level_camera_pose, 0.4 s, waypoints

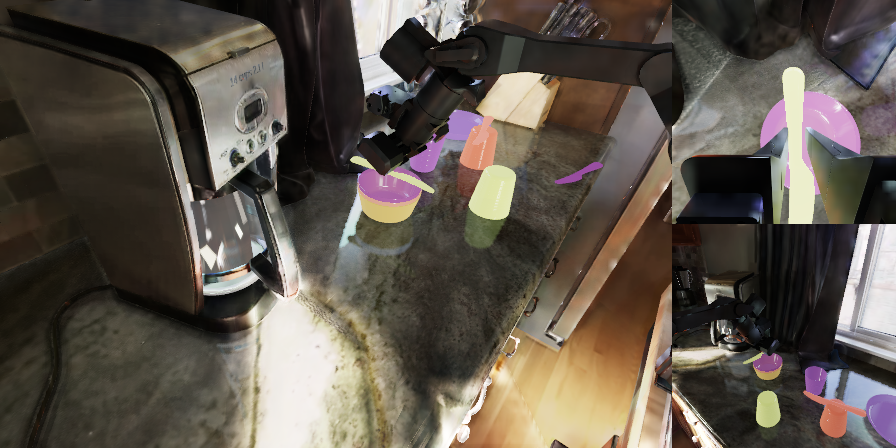R 93 313 582, -37 87 33, 66 -1 75, 13. Camera 420, 1 61 79, 100 -2 0
R523578396463587533566499575013

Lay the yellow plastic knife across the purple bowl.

R520580395461587531561499579000
